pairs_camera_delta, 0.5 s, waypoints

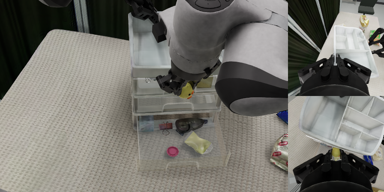R 87 -22 818, -1 36 93, 91 -37 15, 25. L 25 -185 893, 60 51 61, 5 74 -67, 5. Camera 769, 0 -67 -74

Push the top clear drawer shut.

R: position x=-12 y=+29 z=-9 rotation rx=-5.6 ry=-3.0 rz=-5.3 grip=-25 | L: grip=-5
